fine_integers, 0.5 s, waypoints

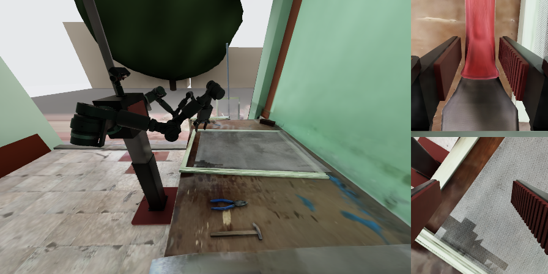R 493 -55 272, -20 33 -92, 86 51 0, 67. L 499 552 107, 36 -8 -93, 0 -100 9, 38. Camera 521 -876 674, 1 87 -50, 100 -2 0
49289,-5488,27169,-13711,-24204,-2729,6729,49894,55227,10724,30064,302,5582,3759

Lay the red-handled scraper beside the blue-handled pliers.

49163,-5566,26732,-13678,-24225,-2629,6864,52782,23371,13340,27551,-6820,3547,1990
